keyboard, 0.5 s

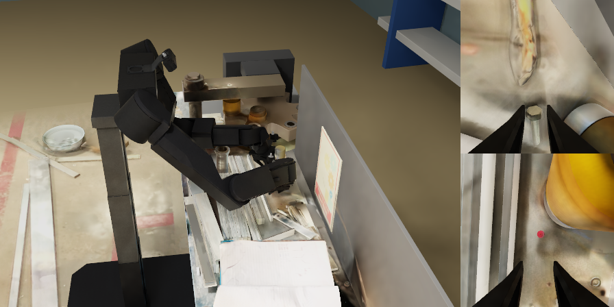R 166 1247 1573, -10 93 36, 96 0 27, 35. L 156 1270 1757, 31 95 -2, 76 -26 -60, 25. Camera 1286, 0 56 83, 100 0 0

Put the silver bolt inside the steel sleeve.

R> x1 L> x25
